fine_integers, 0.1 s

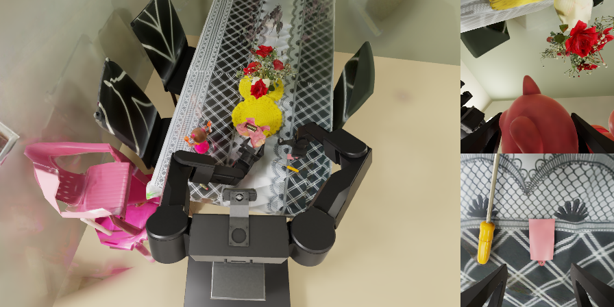R 498 -285 52, -2 0 -100, 99 -13 -2, 61. L 522 -85 136, 87 -49 7, 44 83 36, 66. Camera -160 4 1281, 47 3 -88, 3 -100 -2
49758,-28458,5216,-23487,-20616,207,6149,52197,-8525,13607,6395,13632,-1150,6607

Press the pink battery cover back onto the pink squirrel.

50512,-28367,5314,-23712,-20571,29,6174,52209,-8515,13603,6394,13632,-1154,2515
